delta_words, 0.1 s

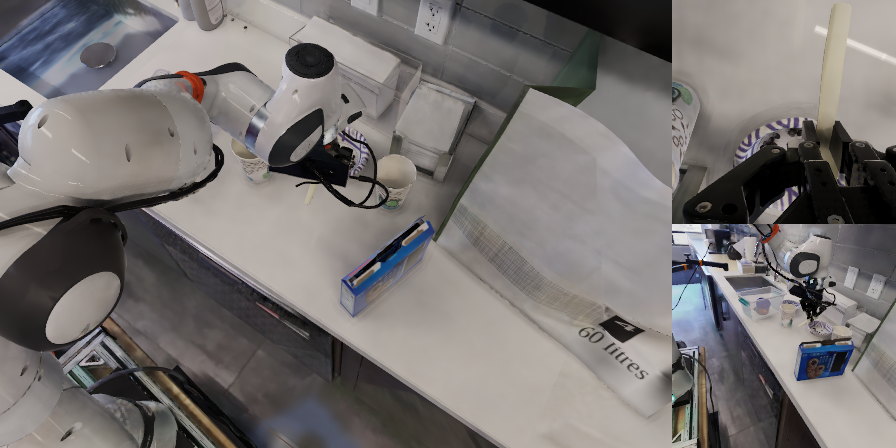R -28 829 555, 2 99 14, -97 -2 24, 16. Camera 949, 1 89 45, 100 -1 0

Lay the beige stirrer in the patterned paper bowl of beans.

R right 18 up 5 away 53 tipnear 1 cw 2 tipright 1 close 16
